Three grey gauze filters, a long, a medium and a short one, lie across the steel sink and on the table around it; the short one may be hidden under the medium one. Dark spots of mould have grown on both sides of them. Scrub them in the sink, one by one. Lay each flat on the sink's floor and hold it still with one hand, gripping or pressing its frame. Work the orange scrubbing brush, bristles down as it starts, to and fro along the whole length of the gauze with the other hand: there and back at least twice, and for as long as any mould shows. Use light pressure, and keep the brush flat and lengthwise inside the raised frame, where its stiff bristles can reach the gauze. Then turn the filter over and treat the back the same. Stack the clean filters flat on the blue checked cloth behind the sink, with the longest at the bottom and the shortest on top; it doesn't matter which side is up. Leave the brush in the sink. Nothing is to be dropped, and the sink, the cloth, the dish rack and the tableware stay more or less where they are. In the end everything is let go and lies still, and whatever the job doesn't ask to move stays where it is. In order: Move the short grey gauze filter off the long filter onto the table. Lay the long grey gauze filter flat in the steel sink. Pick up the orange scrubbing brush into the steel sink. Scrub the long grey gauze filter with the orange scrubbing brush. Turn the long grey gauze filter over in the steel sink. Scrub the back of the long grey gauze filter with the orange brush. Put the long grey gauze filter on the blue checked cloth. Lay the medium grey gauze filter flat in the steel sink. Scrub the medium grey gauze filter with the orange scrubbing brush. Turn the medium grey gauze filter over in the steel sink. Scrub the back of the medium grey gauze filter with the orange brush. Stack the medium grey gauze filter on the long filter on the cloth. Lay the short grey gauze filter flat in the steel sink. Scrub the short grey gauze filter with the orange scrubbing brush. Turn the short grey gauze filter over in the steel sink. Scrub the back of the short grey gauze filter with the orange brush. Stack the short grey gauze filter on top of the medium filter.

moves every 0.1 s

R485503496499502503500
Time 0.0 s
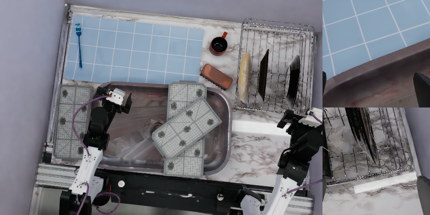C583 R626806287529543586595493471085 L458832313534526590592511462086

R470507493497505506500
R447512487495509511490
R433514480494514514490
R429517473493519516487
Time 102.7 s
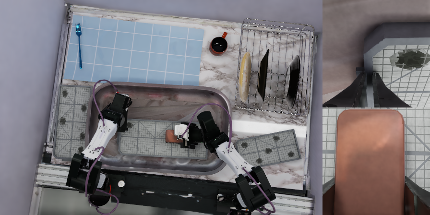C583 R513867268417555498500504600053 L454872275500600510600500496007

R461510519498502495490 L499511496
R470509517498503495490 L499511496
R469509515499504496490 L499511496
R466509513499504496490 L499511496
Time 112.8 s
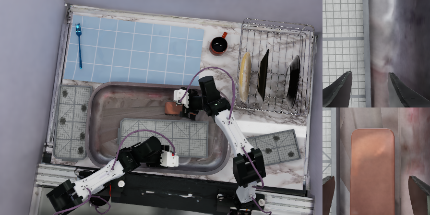C583 R515852298419558500503505600069 L503858245570571497496499400035

R500505499
R500505499
R500505499
R500505499
R500505499
R500505499
R500504499
R499503500
hold
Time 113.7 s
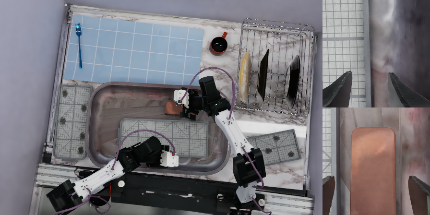C583 R515853298419558500503505600069 L503857245570571497496499400035

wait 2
R500502499
R500502499
R500502499 L498508502
L497517504500498500500
L497525504
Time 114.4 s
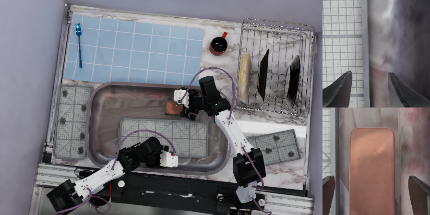C583 R515853298419558500503504600069 L501860245569572497497498400035

L500526505
L504519506
L507513506502500497500
L507510506503500496500
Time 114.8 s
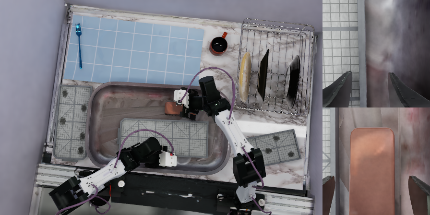C583 R515853298419558500503504600069 L501866245569573496497497400035

L506510506502500497500
L505509505
L505508505
L504508505
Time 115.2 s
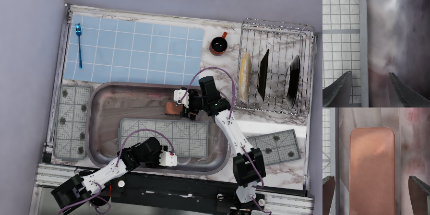C583 R515853298419558500503505600069 L501869245569572497497498400035

L503510504
L503511504
L503508504
L502506503
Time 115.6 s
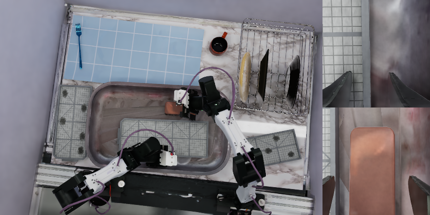C583 R515853298419558500503505600069 L502870246570571497497499400035

L500506502
L500506501
L500506501
L500506501
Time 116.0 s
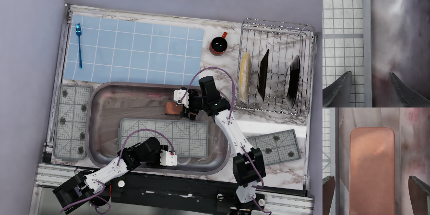C583 R515853298419558500503505600069 L502870246571571498497500400035

L499506501
L497506500
L496506499
L495506498
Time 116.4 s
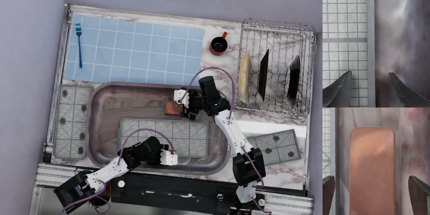C583 R515853298419558500503505600069 L503870247572569498498500400035

L495506497
R512495495499503499500 L495506497499500503464
R523489490499506497500 L495506497499500503464
R542480482499510496500 L495506496498500503476
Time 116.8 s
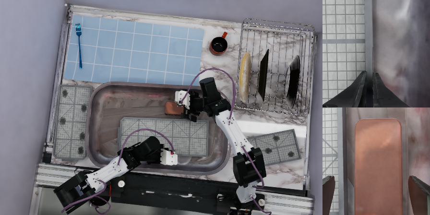C583 R518856296420560499505509599069 L503870247572569499498501400006

R556464479501514495500 L494506495498500503494
R565451478503517494500 L494506495498500503493
R567449476504517494500 L494506495498500503493
R567457472501517493500 L494506495498500503493
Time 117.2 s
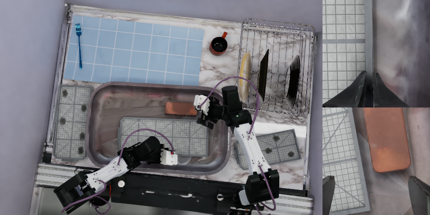C583 R537844290424563513522506597069 L503870247572569499498501400007

R568466468498517492500 L494506495498500503493
R567471466497516491500 L494491495498500503493
R566472465497515491500 L494476495498500503493
R556476467497512492500 L494454495498500503493
